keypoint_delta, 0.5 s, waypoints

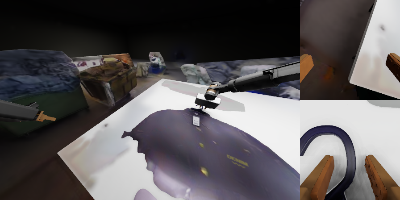R 442 421 558, 27 86 43, 84 1 -54, 29. L -469 279 273, 26 82 51, 97 -21 -14, 72. Base. Camera 437, 0 53 85, 100 -1 0

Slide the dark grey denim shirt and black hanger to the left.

R500500500515500490486500509 L500500500504499499496500501 B500500500
